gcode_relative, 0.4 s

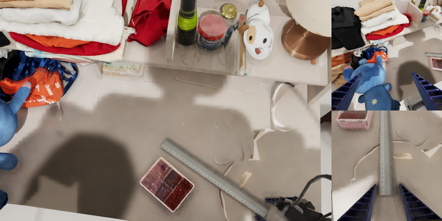R 229 -230 11, 32 63 -70, 89 -46 0, 49. L 247 421 343, 76 -30 -58, -36 -93 2, 103. Camera 150 2 882, 33 5 -94, 14 -99 0

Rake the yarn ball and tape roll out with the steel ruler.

T1 G91 G1 X0.2 Y0.3 Z0.1 A0.0 B0.0 C0.0 S8.0
